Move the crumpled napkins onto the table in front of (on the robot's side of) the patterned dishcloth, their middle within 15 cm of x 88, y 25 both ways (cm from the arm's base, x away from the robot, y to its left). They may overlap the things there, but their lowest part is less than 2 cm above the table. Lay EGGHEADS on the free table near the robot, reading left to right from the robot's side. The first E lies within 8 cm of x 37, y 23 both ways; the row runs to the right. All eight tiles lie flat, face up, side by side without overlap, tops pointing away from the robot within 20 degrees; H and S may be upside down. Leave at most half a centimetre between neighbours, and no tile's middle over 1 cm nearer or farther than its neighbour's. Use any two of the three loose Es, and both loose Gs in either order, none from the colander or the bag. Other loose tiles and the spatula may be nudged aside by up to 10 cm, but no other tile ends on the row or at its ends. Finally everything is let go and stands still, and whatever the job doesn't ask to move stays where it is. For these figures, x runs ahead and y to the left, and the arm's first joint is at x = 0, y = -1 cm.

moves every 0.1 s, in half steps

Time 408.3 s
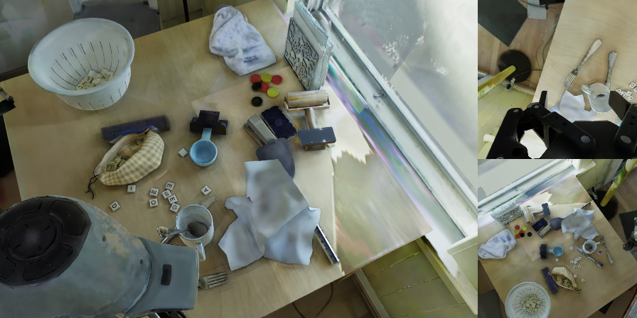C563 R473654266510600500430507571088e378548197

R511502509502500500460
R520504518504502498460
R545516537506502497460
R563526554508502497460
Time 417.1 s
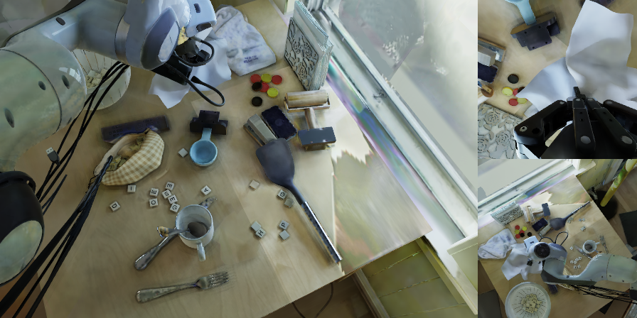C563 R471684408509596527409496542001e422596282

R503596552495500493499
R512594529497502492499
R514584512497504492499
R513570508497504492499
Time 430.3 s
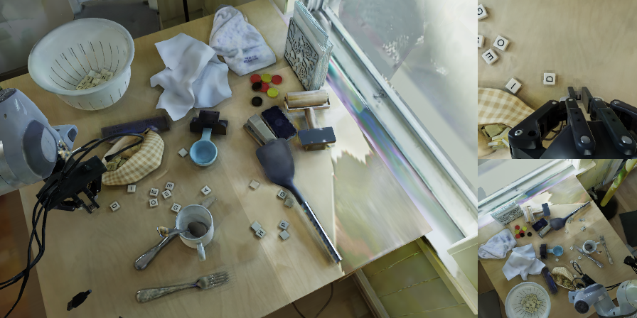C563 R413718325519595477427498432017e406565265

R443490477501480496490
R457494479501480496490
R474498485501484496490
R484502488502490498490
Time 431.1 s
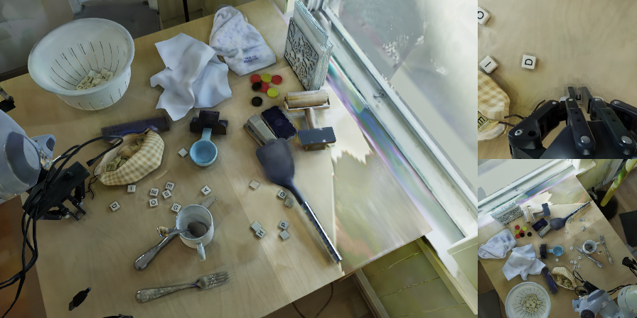C563 R404723322522596480436499423017e403566266

R502500498
R504498499
R502496502
R502496502
R502496502
R502496502
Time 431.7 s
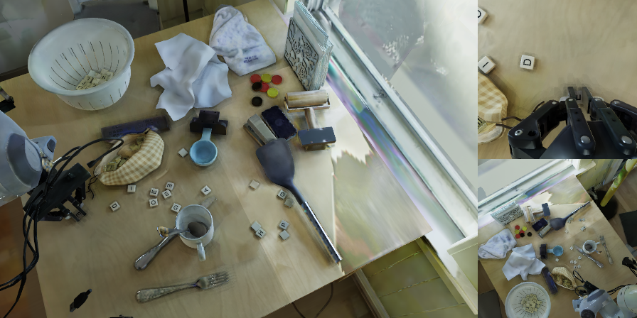C563 R404724322522596480436499423017e403567267

R502496502
R502496502
R502496502
R502496502
R502496502
R502496502
R502496502
R502496502
R502496502
R502496502
R502496502
R502496502500500498514
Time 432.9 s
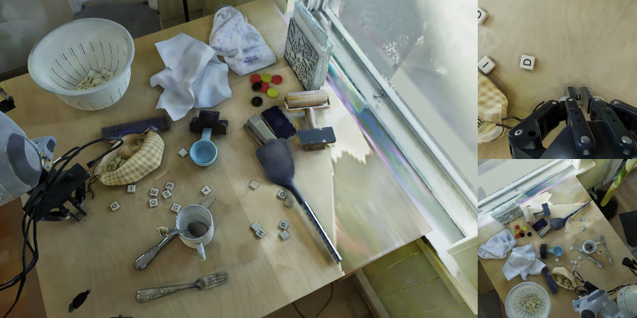C563 R404724322522595480436499423017e403567267

R502496502500500498512
R502496502500500498512
R502496502
R502496502
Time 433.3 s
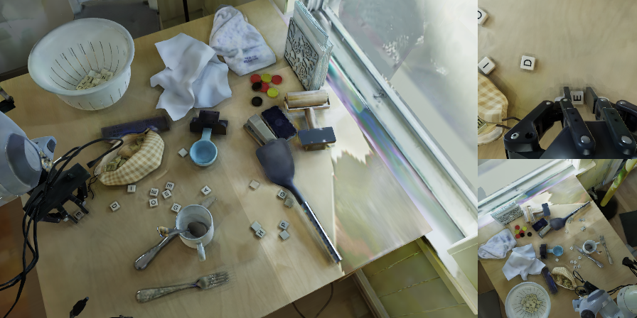C563 R404724322523595480436499423029e403567267

R500496502
R500496500
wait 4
R502482498
R502468498
R519454506502500502500
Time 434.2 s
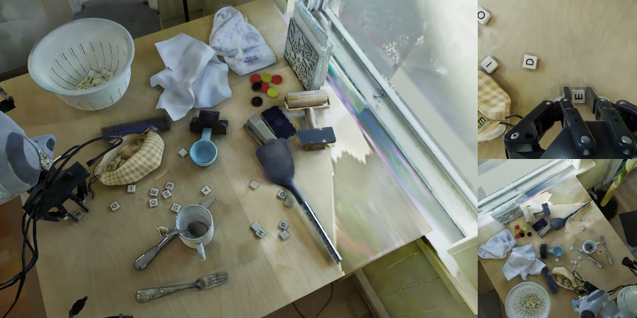C563 R405723323523595481436500423029e403566266

R536444512502498504500
R573444517503498506500
R605448519501496510500
R634458521501496510500
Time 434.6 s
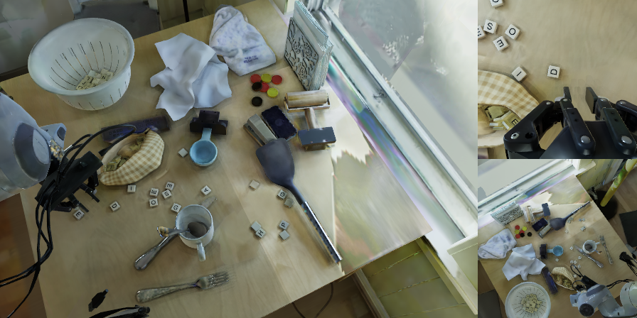C563 R413717327523596484436502423029e404563263

R650468525502496512500
R655476526504496512500
R653482527504496514500
R649490529506494513500
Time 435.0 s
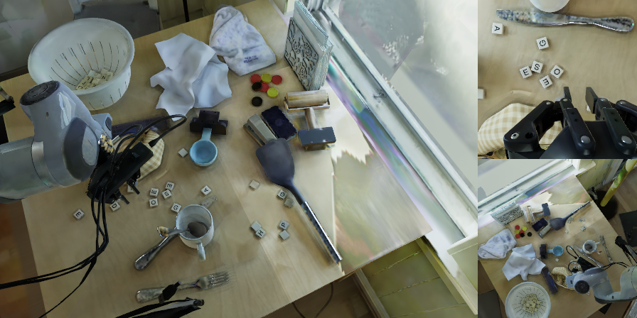C563 R441711331520597486437502423029e414563259

R649498531506494515500
R649504531506494515500
R651508531506494515500
R653510531506494515500
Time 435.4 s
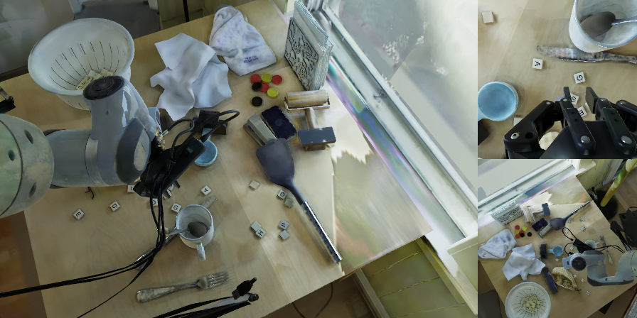C563 R465708333517598490438502422029e423567258

R655512528506494515500
R657514526506494515500
R656514524504494516500
R654516520504494518500
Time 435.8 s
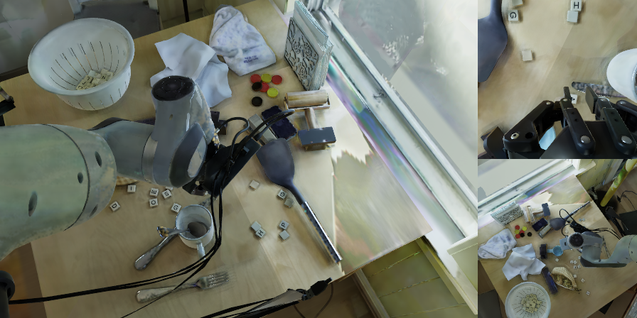C563 R491708335514599492439502421029e433574258

R654518520506494517500
R648524519506494517500
R643528518508494517500
R623534516509494519500
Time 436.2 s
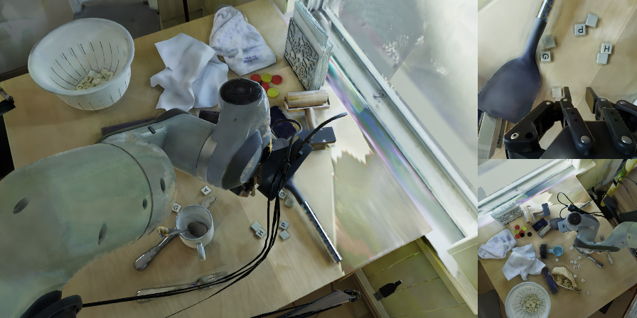C563 R514708335510599494440502420029e444583258

R605538515509494519500
R576544512510494519500
R552548513510496519500
R526544513510496517500
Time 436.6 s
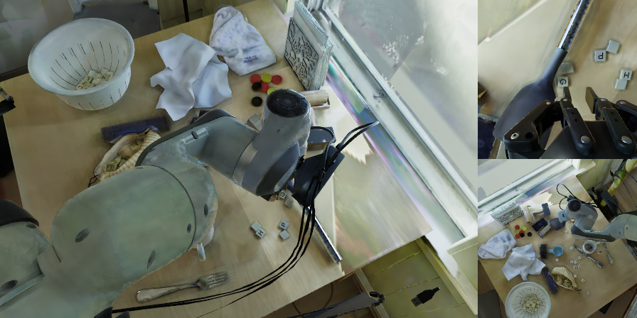C563 R526712334506600496441501419029e450593257

R510538513508496515500
R500524512507496511500
R495514511506496511500
R493508509505496509500
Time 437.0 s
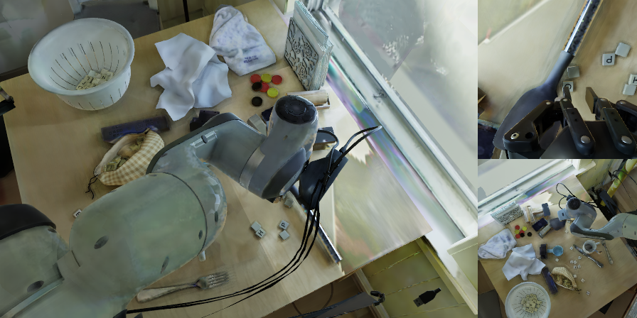C563 R529716335504600498442501419029e453598258

R493506507505498509500
R493506505505498509500
R492508503505498509500
R494506503503498508500
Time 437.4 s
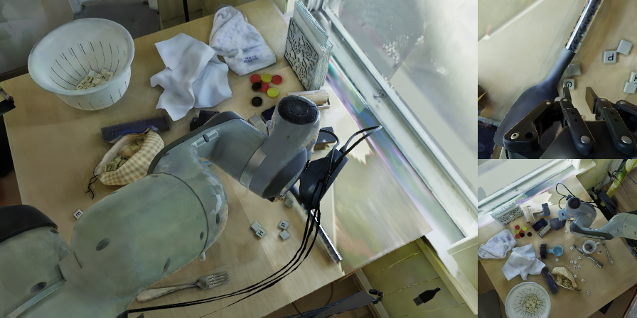C563 R528716336502600499442500418029e453598258

R498506500503498506500
hold
hold
hold
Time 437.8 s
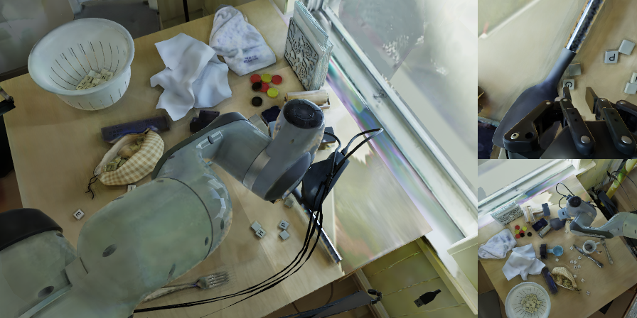C563 R528717336500600500443500418029e454600257

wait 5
R498516500
R498528500
R498538502
R501536504
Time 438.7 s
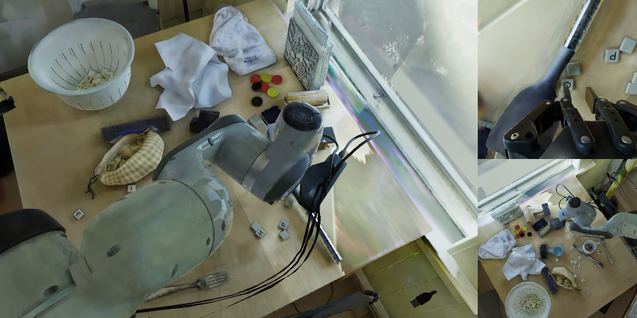C563 R527719335499600500443499418029e454601257

R510526513
R517514520
R521508523
R519506522
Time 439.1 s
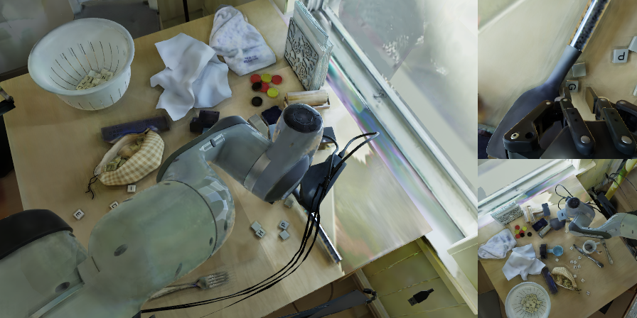C563 R528722337499600501443500418029e455604258

R514510514
R509516507
R508518503
R506516501
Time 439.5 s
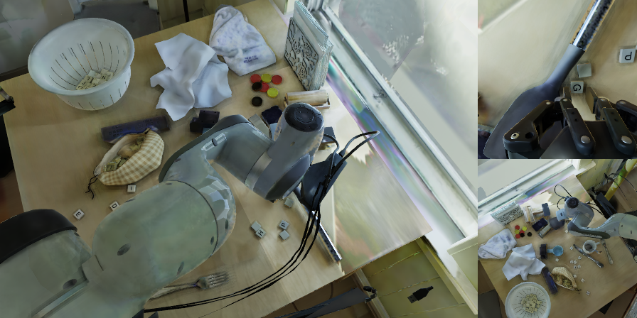C563 R528723338499600501442500418029e455606259

R506510501
R506506501
R506504501
R506502501
R506502501
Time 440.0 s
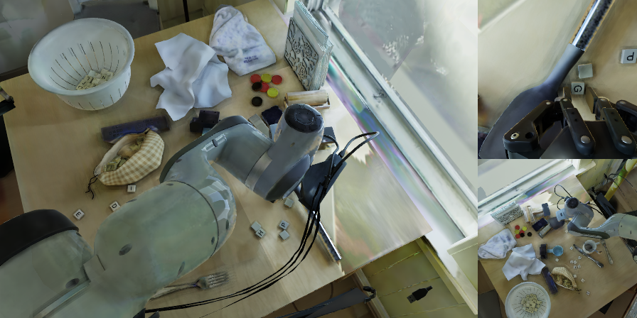C563 R528724338499600501443500418029e455607259

R506502499
R506502499
R504502499
R504502499
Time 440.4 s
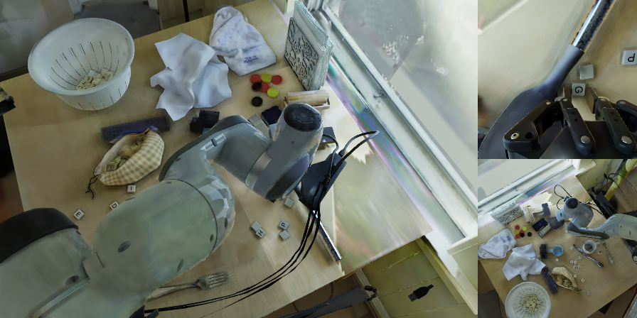C563 R529724338500600500443500418029e455607260

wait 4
R502498500
R502496500
R500496500500500500477
R500496500500500500477
R500496500500500500481
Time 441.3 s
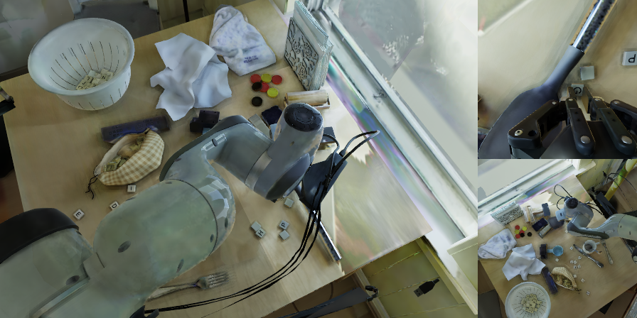C563 R529724339500600500443500418017e455607260

R500498498500500500489
R498498498500500500489
R498498498500500500489
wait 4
R498490498
R498482500
R496464499
R496448499
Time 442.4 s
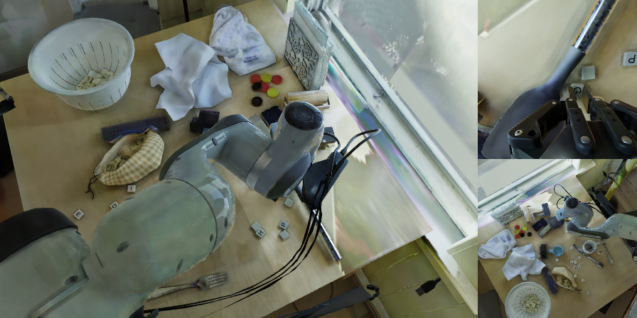C563 R530722339501600501443501418017e454606260

R464436501498514502490
R427434499498526502490
R374442494497552504490
R335448491499572504490
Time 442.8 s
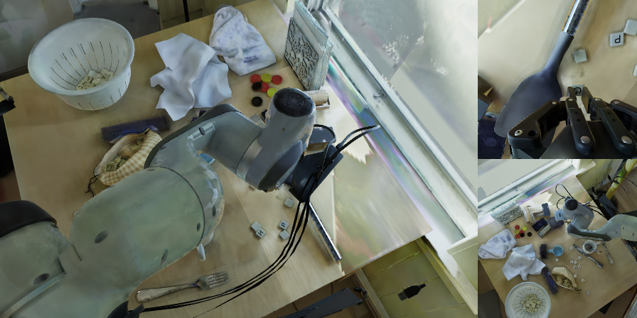C563 R526716341502600501435502424017e452600259

R306458479499600504490
R291464462499622504490
R290470449498634502490
R346472447498602502490
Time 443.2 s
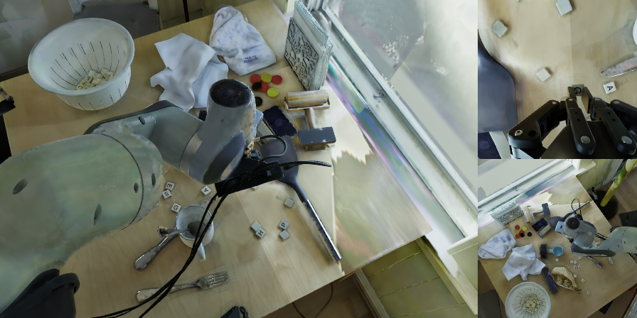C563 R495713342501600500404501473017e439582261

R346474445498606502490
R341476444500618502490
R325482444500632500490
R359484456500600500490
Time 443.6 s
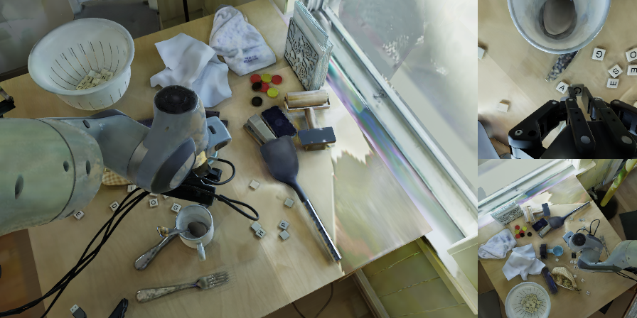C563 R473712337501600499404501527017e427571261

R351484455502604500490
R349486453502614500490
R381486457502592502490
R367490455502598502490
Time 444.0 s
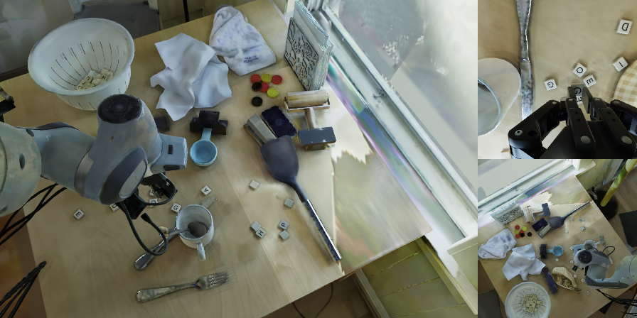C563 R452712333501600500427501569017e416565260

R409488463502574502490
R390492458502590500490
R417490466500570502490
R398496463500590502490
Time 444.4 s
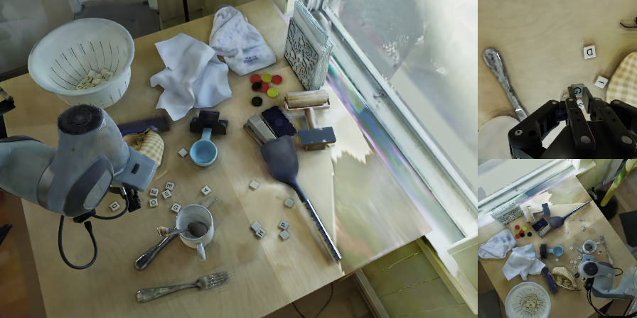C563 R439713329501600500454501589017e409562259

R384500461502610502490
R381504457502630500490
R381508455502640500490
R400510457502628502490
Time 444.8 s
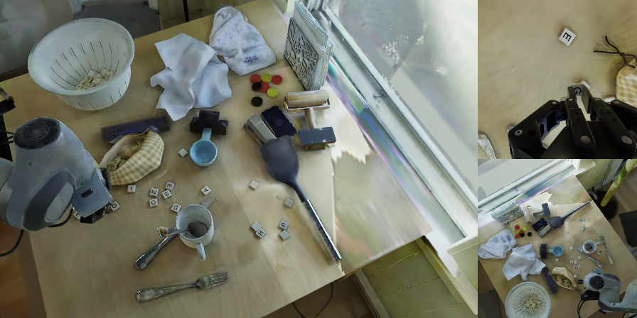C563 R423716324501600500510500600017e400560259

R418510460502614502490
R443512467500588502490
R460512473500566502490
R475514481500544502490
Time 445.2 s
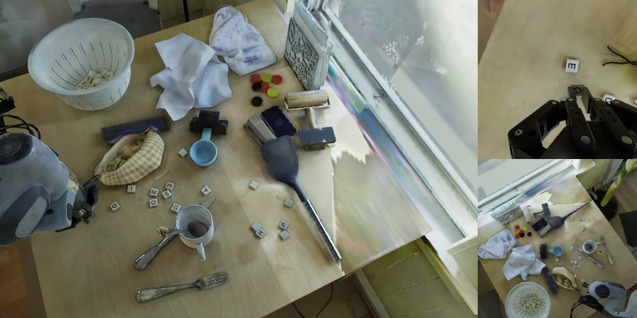C563 R411719319501600499554500584017e393559259

R484516488500528502490
R491520493500518502490
R492522499500512502490
R490522503500508502490
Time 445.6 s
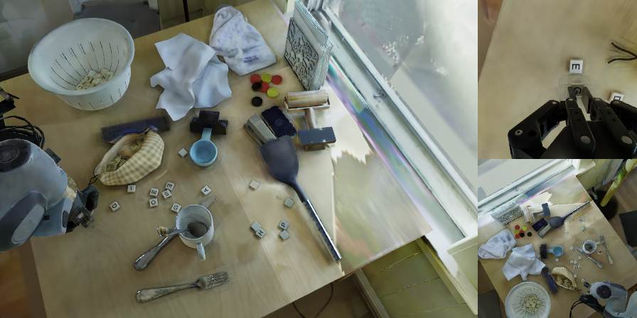C563 R410721317501600500561499579017e392560260

R491522505500508502490
R491518507500508502490
R491514509500508502490
R489510511500506502490
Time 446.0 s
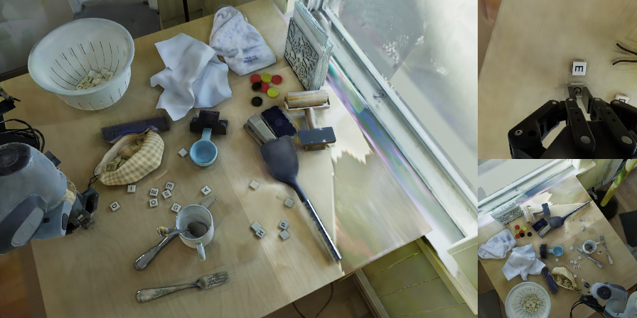C563 R410723317502600500562499579017e392561262

R490508513500506502490
R490508515500506502490
R490506515498508502490
R490506513498508502490
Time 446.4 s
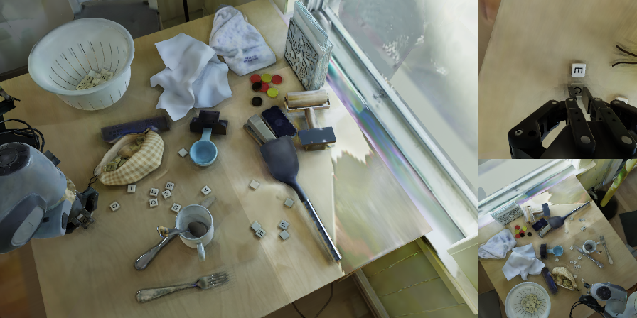C563 R409723317502600500562499579017e392561262

R489506511498506502490
R489506509498506502490
R491506507498506502490
R491506507498506502490
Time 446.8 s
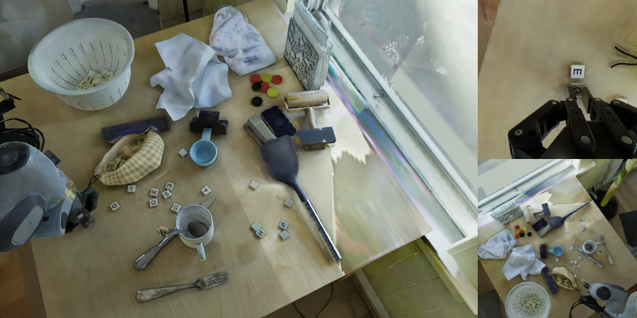C563 R409723318502600500562499578017e392562262

R491506507498506502490
R493504505
R494502501
hold
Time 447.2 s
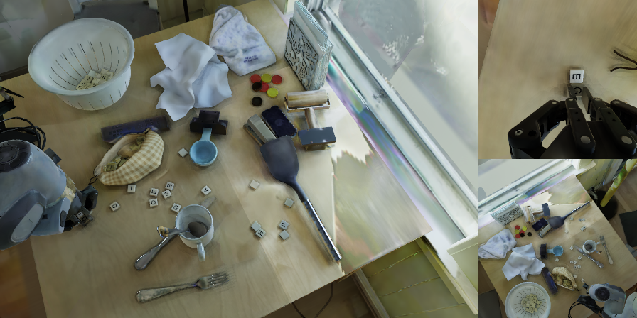C563 R408724319501600500564499577017e391562263

hold
hold
hold
R502498500500500502514
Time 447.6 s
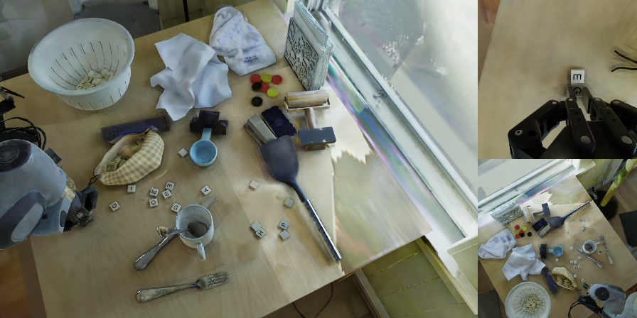C563 R408724319501600499564500577017e391563263

R502498500500498502514
R502498500500498502514
hold
hold
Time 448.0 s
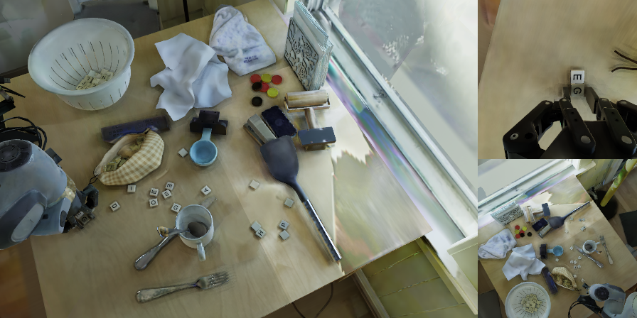C563 R408724319500600499565500576031e392563263

hold
hold
hold
hold
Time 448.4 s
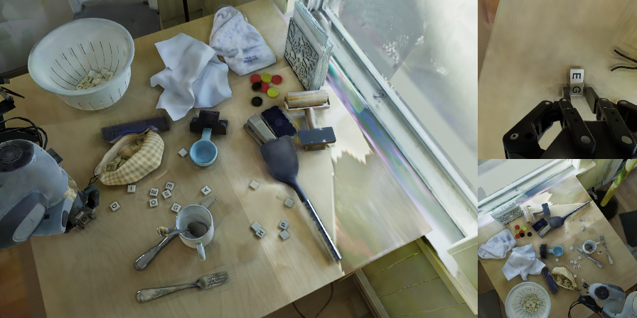C563 R408724319500600499564500577031e392562263

hold
hold
R498484500
R498470500
R514450502497496494500
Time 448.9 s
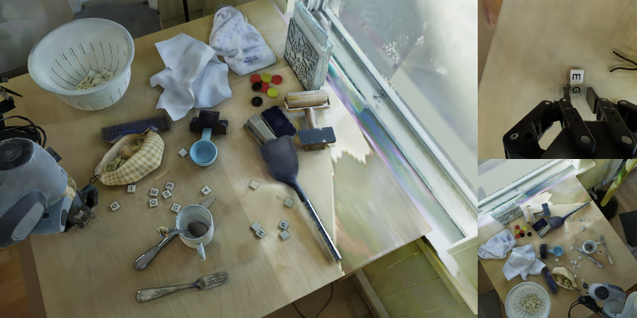C563 R408722319499600499563501577031e392562262

R533438502495490491500
R568438507492486487500
R594442512492486485500
R619456517490486483500
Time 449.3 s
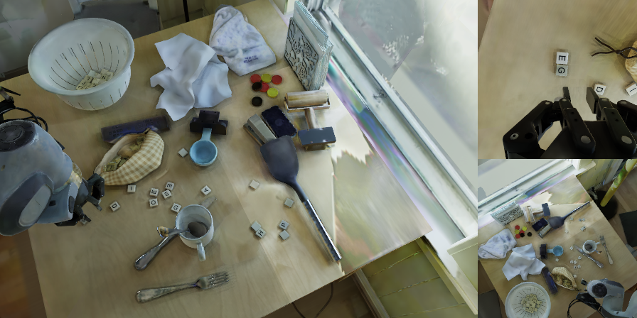C563 R417714321504600496558501582031e392558257

R632468519490486481500
R636478523490484481500
R639488526490482481500
R643498528489480479500
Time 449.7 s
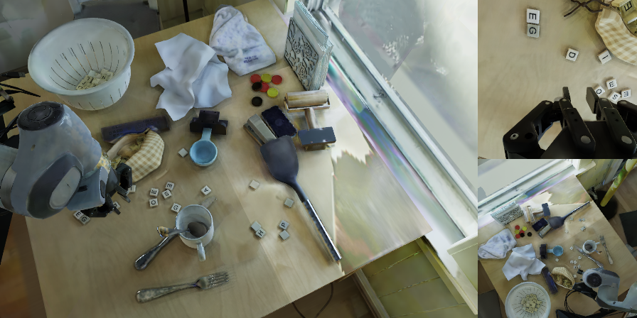C563 R433709323509599493553500585031e395558256

R647508529489480477500
R637522527487480477500
R624532526487480477500
R594544522487478477500
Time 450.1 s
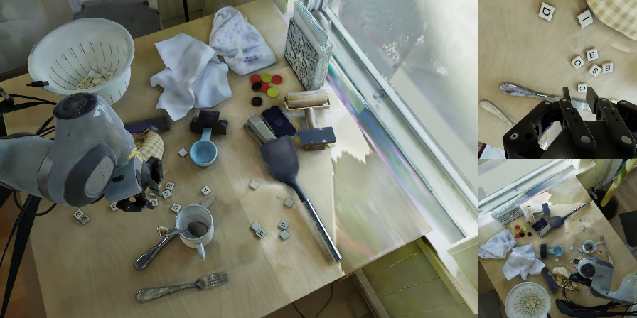C563 R452708326517598491546500589031e398562262

R569554517489478477500
R542550515491482479500
R528542515496486482500
R522528513498490486500
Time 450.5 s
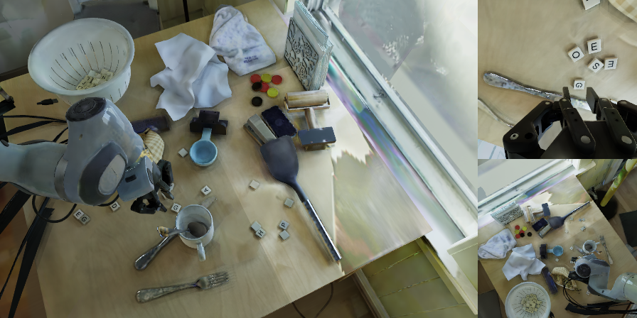C563 R459715327524596487540502592031e398567269

R518516514500492488500
R518508512501494490500
R518504512501494490500
R515504510501494490500
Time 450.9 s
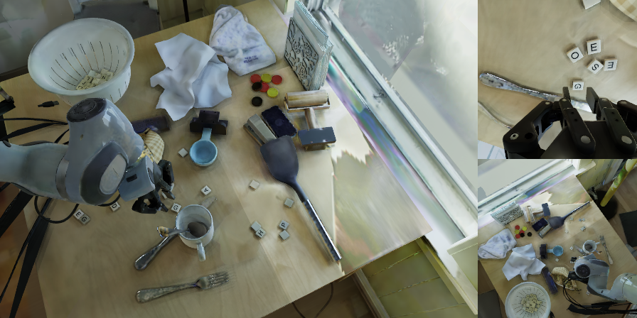C563 R459715327525596487538502592031e398568270

R515506510501494490500
R511508509501498492500
R507508505
R504506503
